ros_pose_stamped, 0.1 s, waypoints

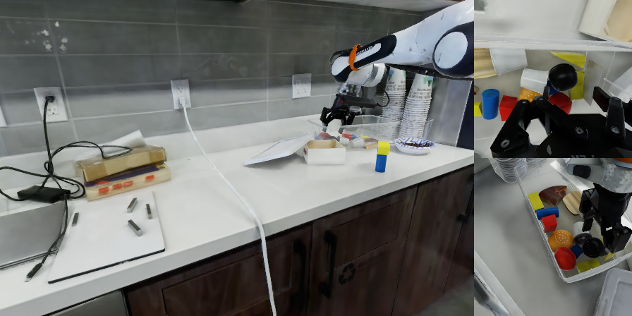R 818 -225 74, 23 11 -97, 29 94 18, 75. Camera 43 627 329, 85 -42 -32, -45 -89 -4
pose: {position: {x: 0.8179, y: -0.2252, z: 0.0739}, orientation: {x: 0.154, y: 0.979, z: 0.075, w: 0.107}}
gripper: {position: 0.0753}

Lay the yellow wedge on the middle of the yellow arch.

pose: {position: {x: 0.8131, y: -0.2305, z: 0.0889}, orientation: {x: 0.171, y: 0.978, z: 0.057, w: 0.101}}
gripper: {position: 0.0742}
